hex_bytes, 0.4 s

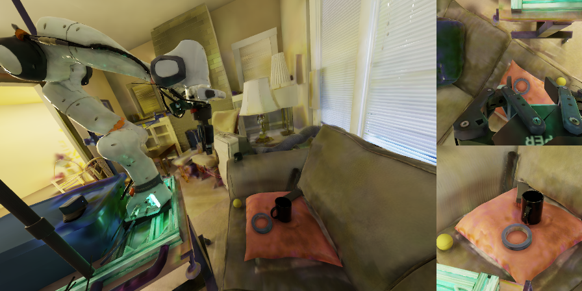R -86 167 438, -13 98 -14, -36 9 93, 56. Camera 797, -9 34 94, 97 25 0

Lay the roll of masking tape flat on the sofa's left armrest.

560813CC27AA6CF8AA7BC
